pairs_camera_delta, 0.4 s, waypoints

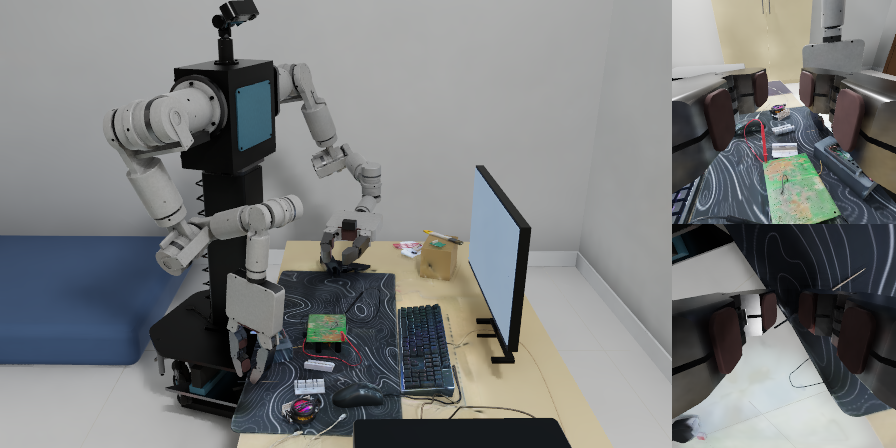R -224 395 1689, -10 92 38, 81 30 -51, 34. L -2 93 1799, -27 41 -87, -96 -6 27, 45. Camera 962, 0 -94 -34

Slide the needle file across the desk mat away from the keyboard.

R: position x=-3 y=+0 z=+0 grip=+1 | L: position x=-2 y=+1 z=+1 rotation rx=+0.0 ry=+0.1 rz=-0.1 grip=+1
